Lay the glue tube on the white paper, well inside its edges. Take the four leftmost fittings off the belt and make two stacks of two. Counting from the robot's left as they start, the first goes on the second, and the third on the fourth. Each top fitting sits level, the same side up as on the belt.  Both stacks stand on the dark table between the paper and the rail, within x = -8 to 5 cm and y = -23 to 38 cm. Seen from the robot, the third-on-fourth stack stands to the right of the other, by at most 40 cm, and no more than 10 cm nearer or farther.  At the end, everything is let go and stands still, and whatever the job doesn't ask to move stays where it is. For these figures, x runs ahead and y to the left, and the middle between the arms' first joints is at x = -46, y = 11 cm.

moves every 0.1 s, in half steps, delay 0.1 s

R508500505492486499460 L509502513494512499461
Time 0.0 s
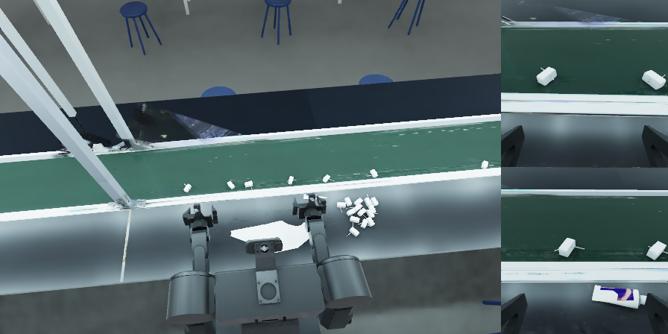C556 R552795406492535593600499509099e577792288 L433795395488535593599501513099e435794277

R521504510482472496460 L516500523486522499460
R550498522475454486470 L522498548478538502474
R563496532470440481491 L528492569473550506495
R579498537468438471500 L531496581473552512500
R577508537469440469500 L537506584471552512500
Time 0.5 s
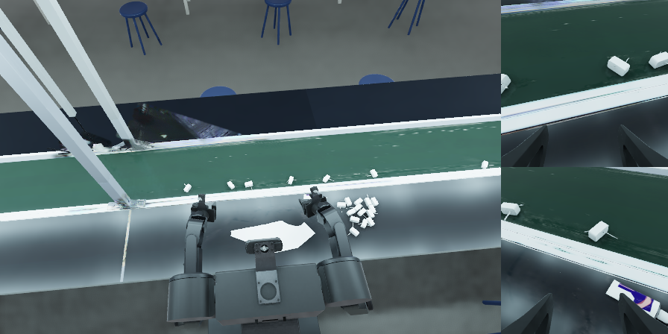C556 R555795408455557569584501554055e597782303 L444796406521553582597500476058e424789292

R567518536469438467500 L543516584469552513500
R567528534469438463500 L537520586470552517500
R569534536473440462500 L535524583470552519500
R567536536475442460500 L531532581470550523500
R552546525479454464500 L528542573474540522500
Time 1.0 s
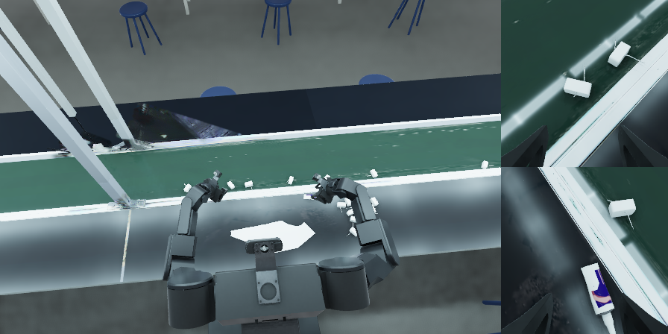C556 R563797413445580526540498592055e614761330 L457798423545571553575501434058e414776323

R538550519485466469500 L526548565478530518500
R514546505489480485500 L527558536483518511500
R486546499492490495500 L521558514488508505500
R488528497e499486514 L502542502494502505500
R496514500e511476509 L496532498494500503500
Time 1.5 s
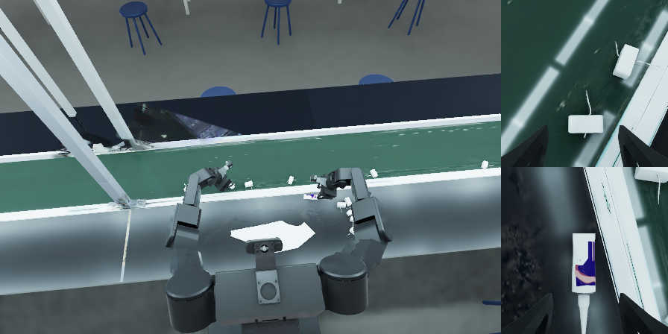C556 R568806416457590508516499599055e609752346 L463806435547581536560500420058e418760346

R514512495497498494500 L502514500
R528500502501504494500 L504508500
R524494506500504496500 L504500502
R518498500
R518498502 L502496502
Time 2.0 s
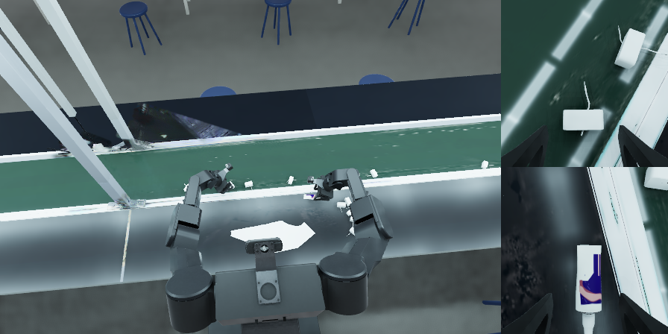C556 R566808416457590506515501599055e609750347 L462810434547581534560498420058e418760346

R518498502 L502496502
R516498501 L504496502
R510500499 L502496502
R504502498
hold
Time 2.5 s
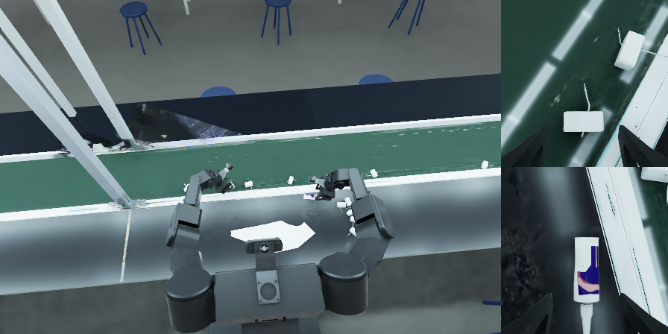C556 R568808416458590506516501599055e610749347 L463809434547582534560499420058e419759347

hold
R498516500 L506510503
R496530502 L509522507500498502500
R488540501500502502500 L512528505
R482540500 L512530503
R472532498e491496513 L502526502
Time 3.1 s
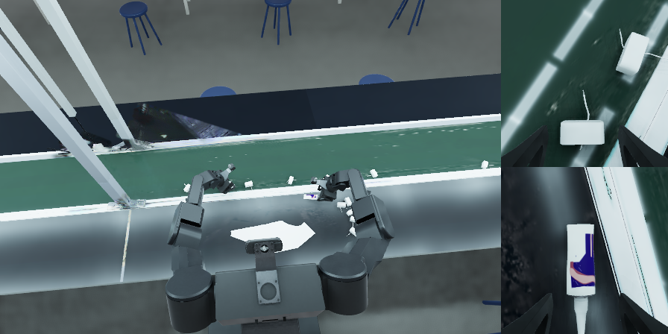C556 R571812417459591508518499598055e610749347 L465812435546582535560500420058e420759348

R470524497e493492515 L498518502
R487516493 L496510500
R492500505 L498506500
R492500503 L498504500
R490500501 L498504500
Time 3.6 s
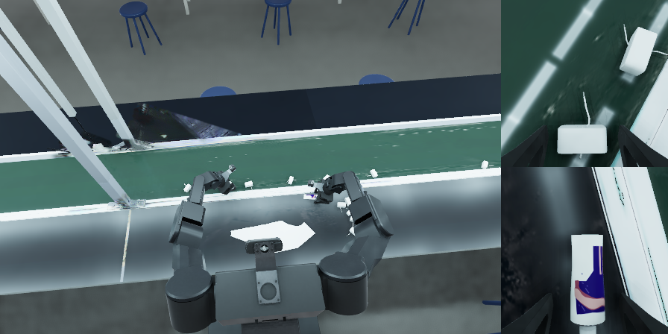C556 R568817416458590507517501599055e609749349 L465815436546582534560500420058e421758349

R490500501500500500461 L498504500500498500469
R490500503500500500461 L498504500500498500469
R490498503500500502474 L500504498500500498481
R496500502500500500491 L500504496500500498491
R496500502500500500491 L498504496498498500491
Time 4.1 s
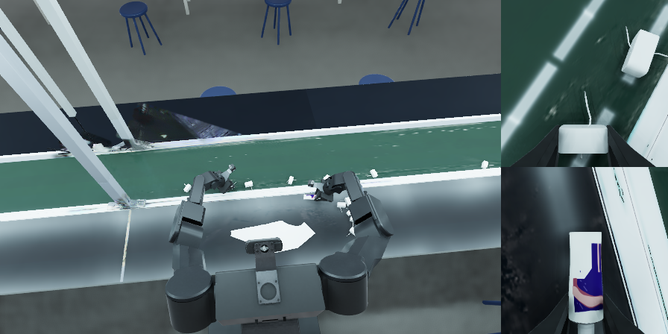C556 R568817416459591507517501599025e609749349 L465815436546582535561500421037e421758349

R494500499500498500491 L498502498498500500491
R492484499 L502482500
R490468497 L498474498
R468456473 L489458485502488498490
R452452452 L480442472504478498490
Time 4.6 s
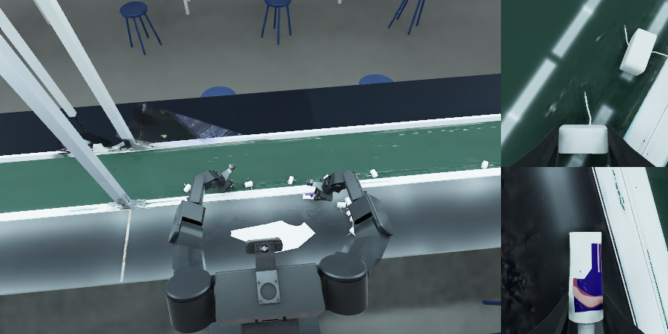C556 R564811416458591506518502598025e610750347 L465811436543583534564499423037e421762345

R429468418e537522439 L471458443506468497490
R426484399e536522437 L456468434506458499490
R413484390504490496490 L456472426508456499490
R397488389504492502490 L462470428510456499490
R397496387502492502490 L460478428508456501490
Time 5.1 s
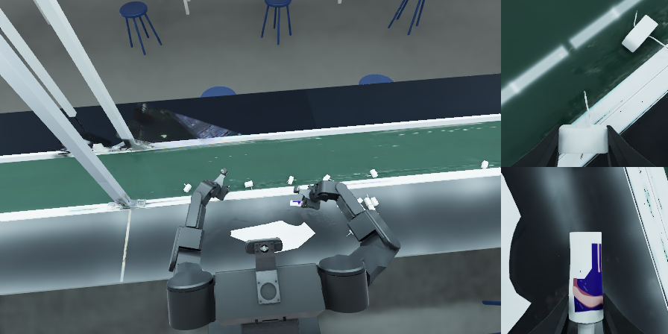C556 R547806399459591509520500598025e613756337 L457807422530583547586498448037e420777326

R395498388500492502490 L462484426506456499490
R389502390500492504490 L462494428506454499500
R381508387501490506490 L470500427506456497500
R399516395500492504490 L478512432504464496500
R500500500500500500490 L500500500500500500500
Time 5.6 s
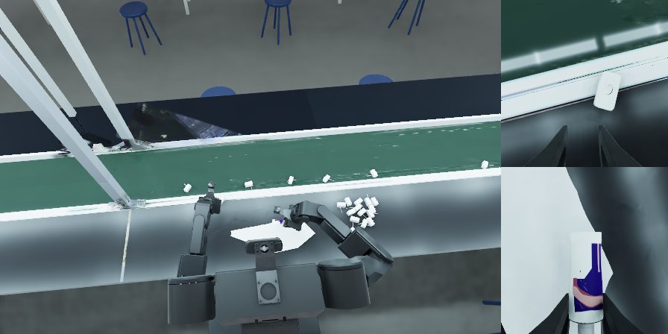C556 R525807376459591509520499598025e609767328 L445808405507582556599501487025e424788305

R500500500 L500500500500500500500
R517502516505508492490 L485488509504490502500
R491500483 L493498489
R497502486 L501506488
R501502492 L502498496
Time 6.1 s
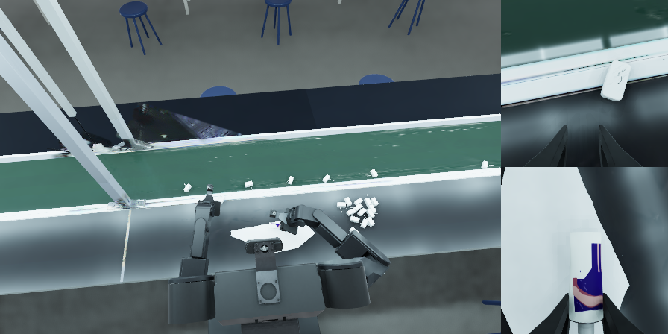C556 R523808375460591510520498598025e607769327 L444809404504582557600502491025e426789302

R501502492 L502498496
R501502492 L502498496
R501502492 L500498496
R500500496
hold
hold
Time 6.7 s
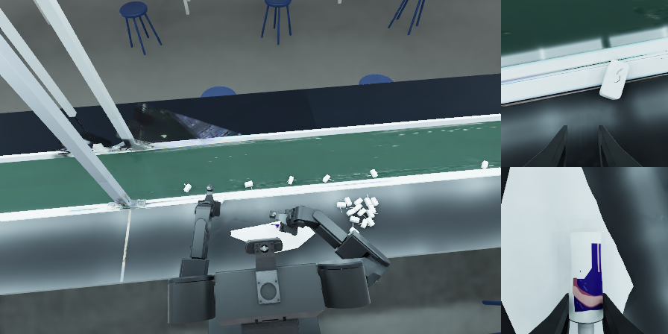C556 R523808374460591509520499598025e607770327 L444809404504582557600501491025e426789302

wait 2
R495498492 L500496500500502500540
R487494483 L502490502500502500540
R480492474498496502490 L506486505492516499526
R471492469498494504490e499496510 L509484509486530501506
R463500465498494504490e497498510 L500482520479550510500
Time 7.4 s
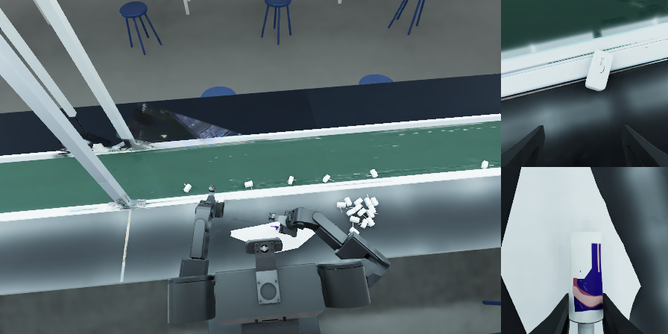C556 R521807371460591509520499598025e607770326 L448808402511585552598498482064e424788304

R465506459500492502490 L494484524473564516500
R476516476 L490492525472566524500e411412605
R479528482 L494500522470568525500e424402608
R485536485e494504501 L488506517471570536500
R493536491e497498506 L490506521475566534500
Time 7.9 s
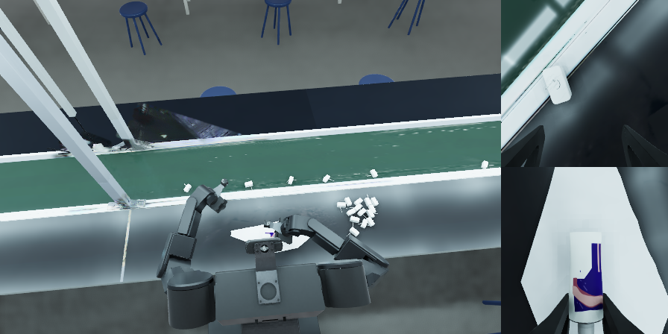C556 R515811363456590507516500599025e606771325 L452804405519597517565500424064e410770327

R502528502 L498508518477566534500e478386611
R504520504 L488508519482566541500e493380608
R504512504 L474506522488566545500
R504508504 L484508519490566543500
R504506504 L504508518497564540500
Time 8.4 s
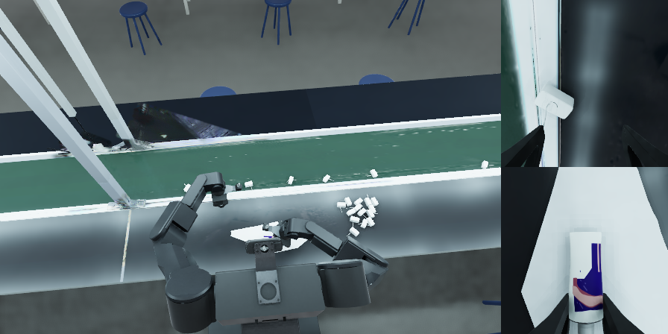C556 R514814363457590506516501599025e605771325 L454805407497600500512500401064e409749349

R504506504 L516504519501568538500e553436565
R502506504 L506502521505556533500e536438549
R502506504 L488498525509544533500
R502504502 L491504513505526516500
L499508506501512506500
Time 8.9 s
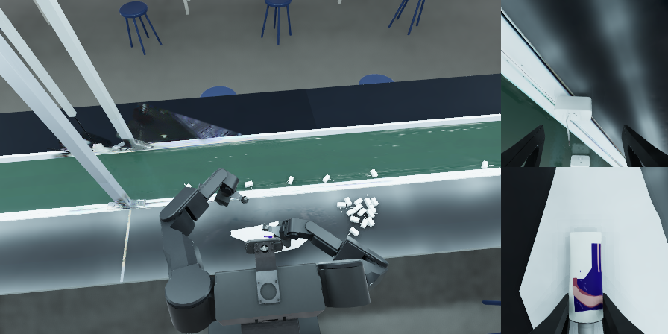C556 R515815363457590506516501599025e605772325 L456807411471595512462500407064e419739360

L492508505e501468514
L490504503e499462516
L477492508501502508500
L485486513
L485494507
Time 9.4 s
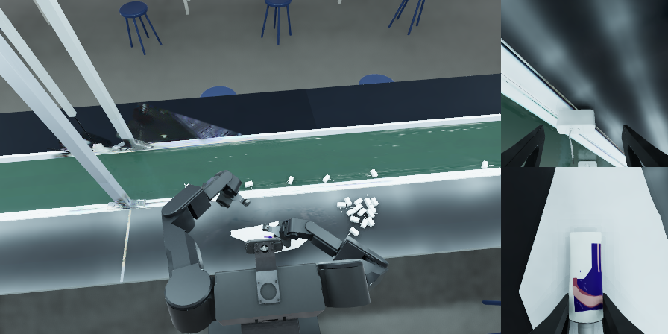C556 R515815363458590506516501599025e605772325 L458809411471595513458499409064e421736362

L486494505
L486494505
L486494505
L488496505
L492498503
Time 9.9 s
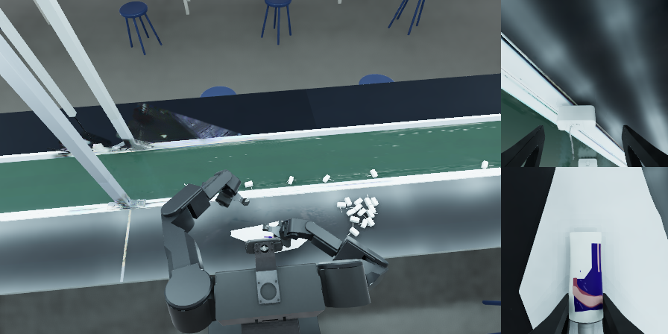C556 R515815363458590506516501599025e605772325 L456808412470594513458499409064e421735362

hold
hold
L493512509
L488524517502498502500
L489528515
L495530510
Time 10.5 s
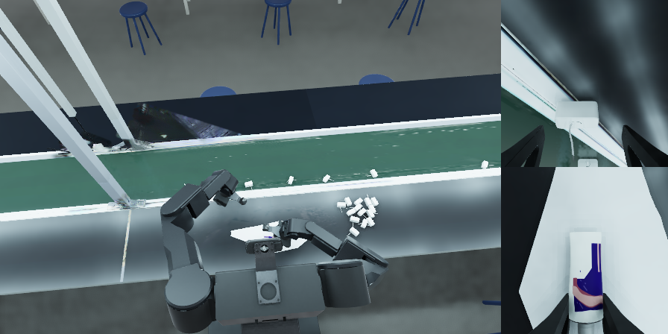C556 R515815363458590506516501599025e605772325 L453811414469594513459500409064e421735362

L506526505e519490512
L504520500e515488511
L500506502
L506500503
L508502501
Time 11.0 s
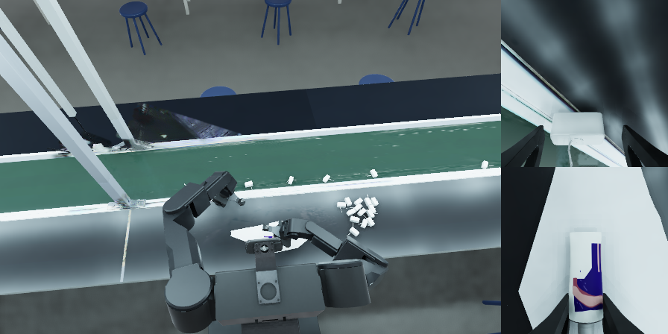C556 R515815363458590506516501599025e605771326 L452815415468594513459499409064e423733364

L508502501
R502500500500498500517 L508502501500500500463
R500500500500498500517 L508502501500500500463
R500500500500500500514 L508502499500500498476
L506502499500500500490
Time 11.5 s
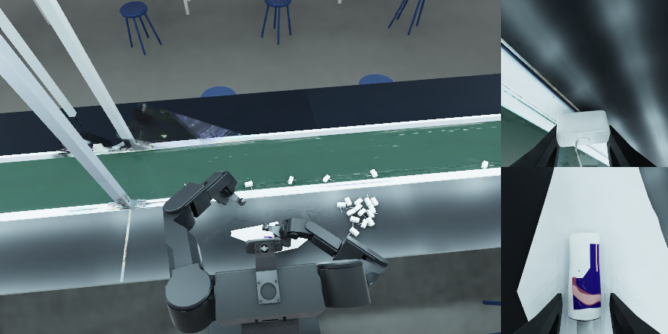C556 R515815363458590506516501599040e605771326 L452815415468594513460499409038e424733364

L504502498500500500490
L504502498498500498490
hold
R500486498498500502524 L498492500
R500472500500500502524 L498484500
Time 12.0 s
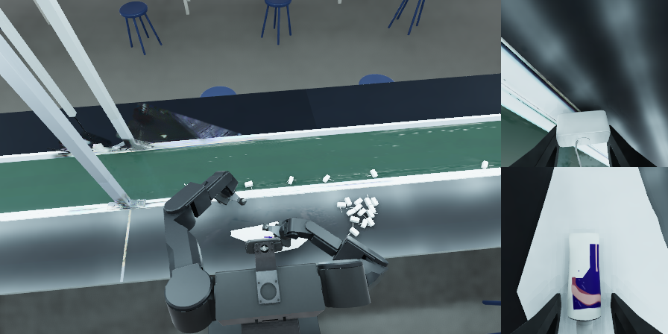C556 R515815363458590506516501599046e605771326 L453815415469594513460499409038e424733364

R506454521502502502514 L500476498497486490490
R512438543504504504500 L500466500496472480490
R531444581508508505500 L486462499495452467490
R546458598508512505500e527452540 L466466493494434459490e425496467
R553478605504514502500e523454538 L453476486498430458490e402508447
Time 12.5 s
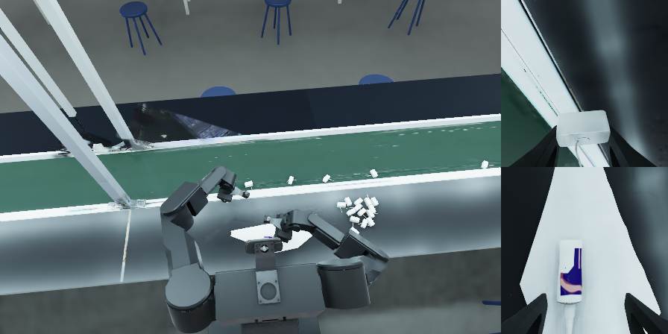C556 R516805372453588506518502598065e607767331 L457807414491600501490500400038e416734359

R557486605502514500500 L458482476501434460490
R549492601500516502500 L477490462508438455490
R551490605502516504500 L486494459514442455490
R551490607504514504500 L488494455520442456490
R555492609504516502500 L486492459526442458490
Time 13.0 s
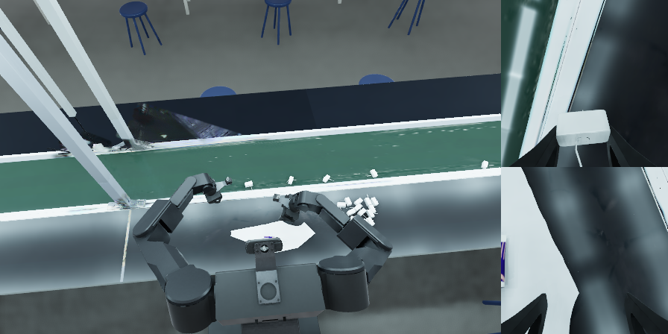C556 R526803395451586511525501597065e608759340 L449805409524596515552500414038e395742340

R551494607502516504500 L490494455531444463490
R547494604501516506500 L490498455533442467490
R547496606502516504500 L494500455539444471490
R535498603501514506500 L496502457540444475490
R529500603501514508500 L498508460542444480490
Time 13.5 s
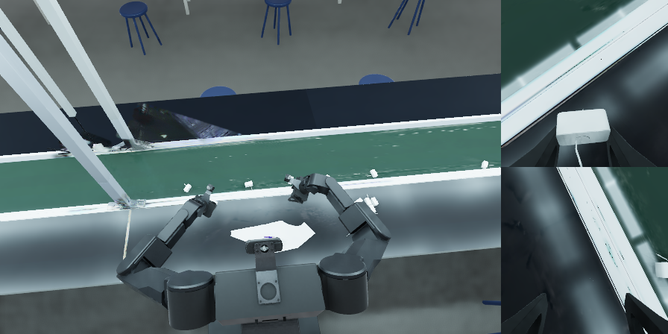C556 R538802418449584518534500594065e606752349 L443807403527575560591500458038e387758313

R533506601501514506500 L499512468546442484490e551594404
R532514595500514504500 L516520475537452485490e569594428
R525520586498512504500 L528526480529462486490
R503530554498508502500 L511520493518478496490
R492542523496506500500 L498518500508488499490
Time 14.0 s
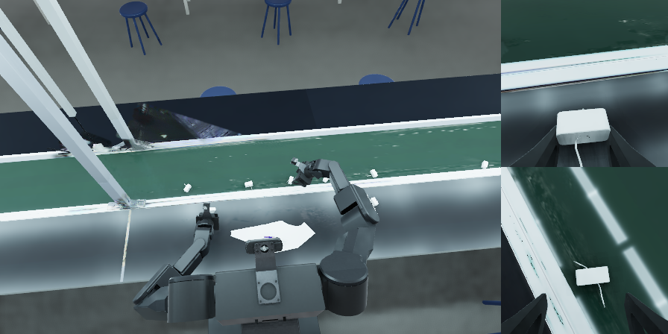C556 R544803439447581525542499591065e597746360 L444812397504553585600499495038e397774297

R486532505 L488514501502494502490
R490528499 L488510503
R492512499 L496502502
R492506497
R488502499
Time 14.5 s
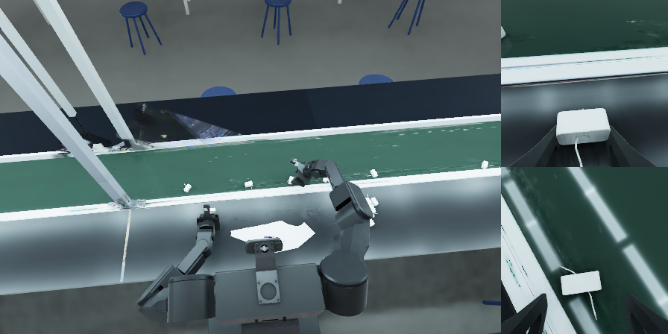C556 R543809441448582525543500590065e593745363 L442815398500551586600500499038e399776297

R488500499
R488502499
R488502499
R490500499
R496502498
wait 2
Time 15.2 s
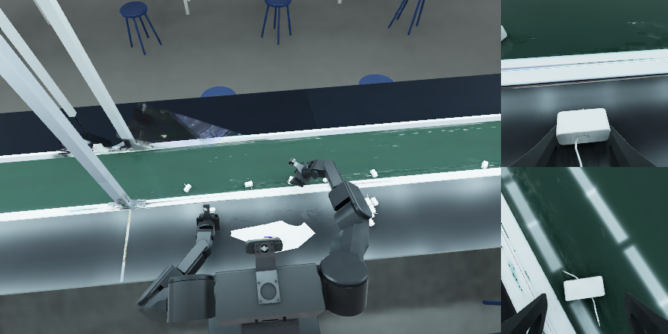C556 R542809441448582524543500590065e592745364 L442814398500551586600500500038e399777297

R494510501 L500502500
R488522503 L500504500
R484532503 L500508500
R484532503 L498510498
R494518505 L498510498
R499508508 L498508500
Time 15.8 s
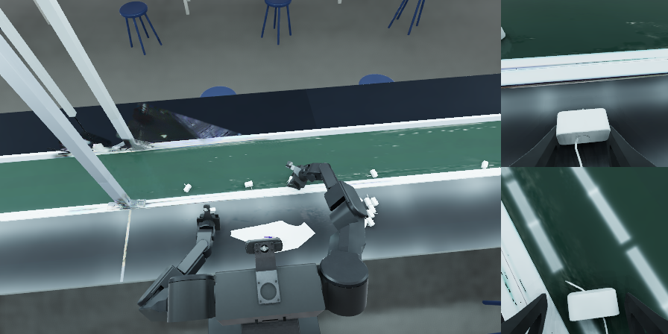C556 R539815440447582523542501591065e588746365 L442815398500550587600500500038e400777296

R501502508500500500463 L498506500500500500516
R502500504500500500463 L498504500500500500516
R500498504500502500476 L496504500498500500513
R500496502500500500489 L496504500
R500496502500500500489
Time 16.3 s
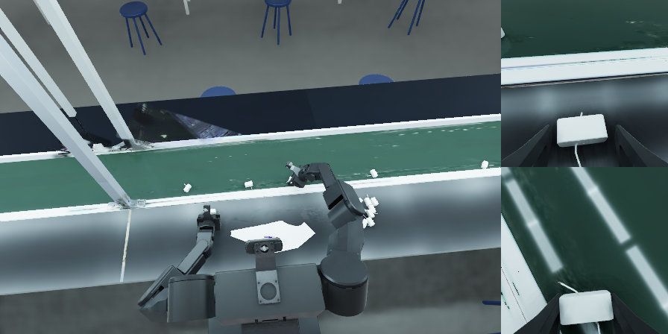C556 R539816441448582524542501591039e586745366 L442815398501550587600500499052e400777296

R500496502500500500489
R500496502
R500482502 L498484500500498500525
R498466502502502500490 L500468500500498500525
R486452481504514502490 L490444517496484498514
R477442460504524504490 L481420534494472499500
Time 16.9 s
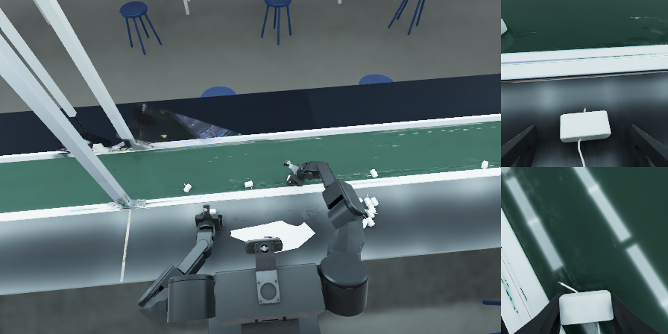C556 R535809443450583527548500588039e588749362 L440815396495556583600501506077e402777300

R471470419502536502490 L466418567490452495483
R452474411504548502490 L466426587489438489483
R428468405507550507490 L462452595485432487490
R424468401509552507490 L442476589479430486500
R415484398507548509490e436602410 L430492586477428486500
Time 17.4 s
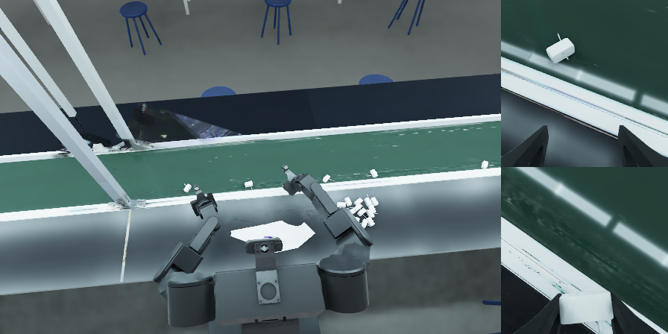C556 R532808427469584544580498560039e594767343 L429803411463568563585499552058e411775320

R408492404505548510490e408594422 L426494586479426484500e581450630
R423506415503542510490 L433510574483438484500e583454606
R440520425501532506490 L442530561485448483500
R468536453498518502490 L455544530487468489500
R475544470496506504490 L471548510491482493500
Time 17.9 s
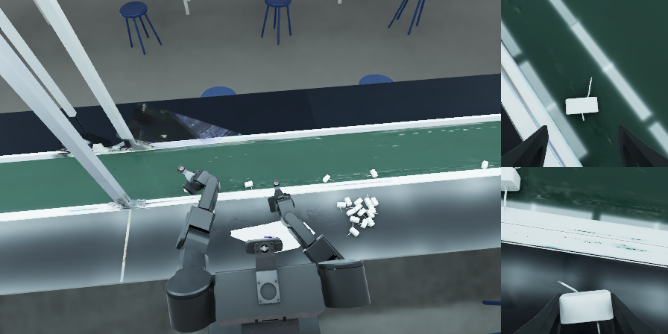C556 R518809408487581557597499524039e577785327 L413803429448580530548499588058e427765346

R495534490 L488532503496492496500
R503528494 L502524500496496496500
R501520492 L506508503
R499514492 L508498505
R499510494 L507496507
